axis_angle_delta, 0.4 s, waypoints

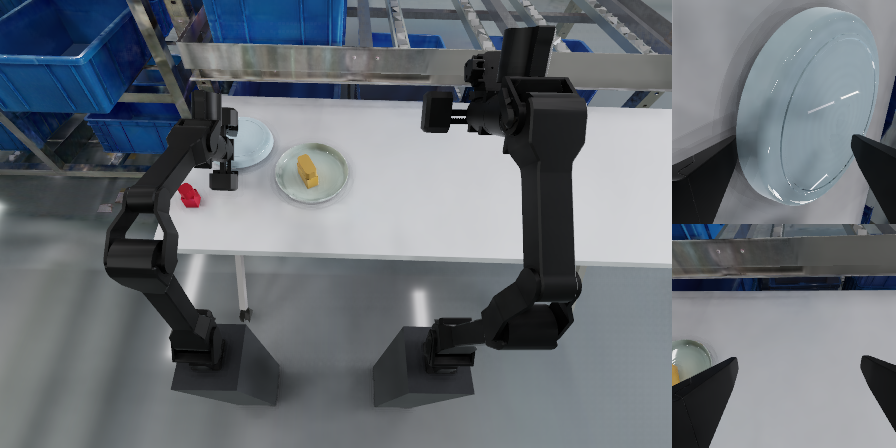R 355 -245 279, 76 3 -65, 3 -100 -1, 86. L 460 239 38, 60 -2 -80, 80 -2 60, 78. Camera -132 -14 718, 50 -1 -87, 1 -100 2

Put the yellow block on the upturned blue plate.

right position: 0.0 0.0 0.0
left position: -4.0 -1.5 3.0; rotation: 0.39 -0.16 -0.91 15.9; gripper: 7.8
